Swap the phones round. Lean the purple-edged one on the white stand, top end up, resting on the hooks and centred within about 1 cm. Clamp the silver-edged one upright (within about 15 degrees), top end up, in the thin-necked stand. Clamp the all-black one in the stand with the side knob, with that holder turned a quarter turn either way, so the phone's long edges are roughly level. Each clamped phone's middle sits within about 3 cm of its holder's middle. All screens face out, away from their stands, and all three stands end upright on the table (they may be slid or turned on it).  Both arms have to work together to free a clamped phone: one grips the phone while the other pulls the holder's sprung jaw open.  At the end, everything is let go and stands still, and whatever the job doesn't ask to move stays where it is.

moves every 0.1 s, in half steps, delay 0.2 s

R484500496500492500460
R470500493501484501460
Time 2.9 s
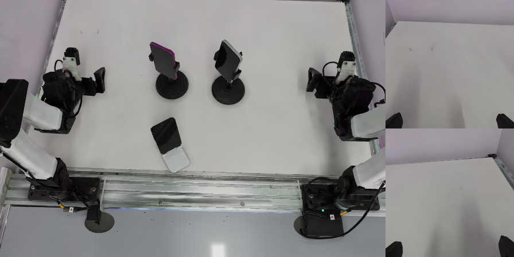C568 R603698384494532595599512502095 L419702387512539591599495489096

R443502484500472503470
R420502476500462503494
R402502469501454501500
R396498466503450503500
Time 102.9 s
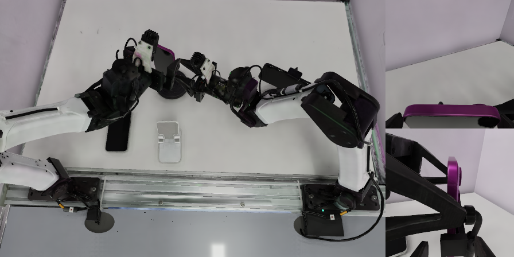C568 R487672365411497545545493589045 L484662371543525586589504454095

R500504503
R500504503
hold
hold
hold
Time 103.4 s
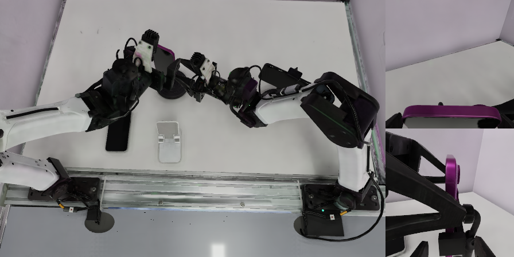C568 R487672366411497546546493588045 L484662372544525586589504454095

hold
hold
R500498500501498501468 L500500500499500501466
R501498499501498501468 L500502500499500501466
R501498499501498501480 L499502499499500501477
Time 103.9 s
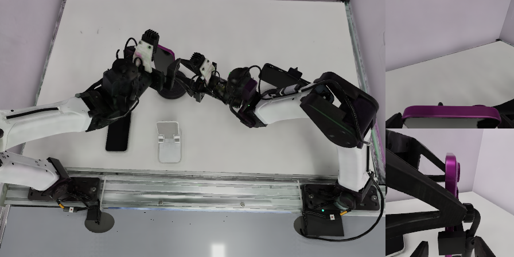C568 R487673366411497546546492588039 L484662372544525586589504454089

R500498497501498501491 L497502500499500501490
R500498497501498501491 L497504500499500501490
R500498497501498501491 L497502500499500501490
L497502500
L497502500
R507500498 L497502500
R511502497500500500490 L497502500
R514506497 L497502500
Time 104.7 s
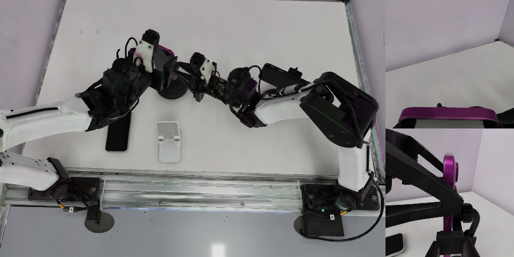C568 R487673366412497547547492588023 L485662372544525586588503453071

R520508494
R525510494499502499490 L497502500
R527512493 L497502500
R528516491496500496490 L494504500
R530518490497500494490 L493504502
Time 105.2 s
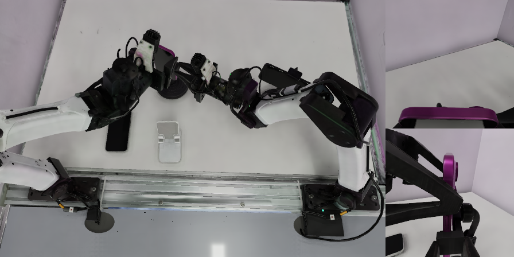C568 R487673366412496547547492588023 L485662371546526585588504452071

R530518490496500493490 L492504503
R531518488496500493490 L490504502500494500490
R531518488494500492490 L487504504501492501490
R532518487493500493490 L486504506501492501490
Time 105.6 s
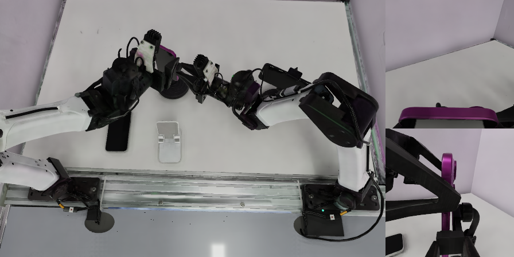C568 R489673365412495547547492588023 L486662371548526584586503450071

R534518488493500493490 L494506500500500503490
R534518488493500493490 L504506496500506503490
R534518488491500492490 L503506491501518504490
R534520488493500490490 L500508489500528506490
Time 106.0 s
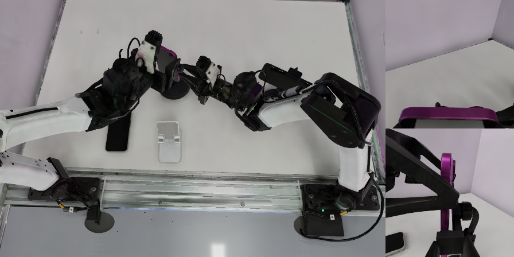C568 R490673364412494547547492588023 L487662370549526583586503449071

R527520490493500490490 L493508487502534507490
R522518491493500490490 L487508487502536507490
R518518493491500492490 L484508488503538508490
R517518494491500492490 L484508488503538508490
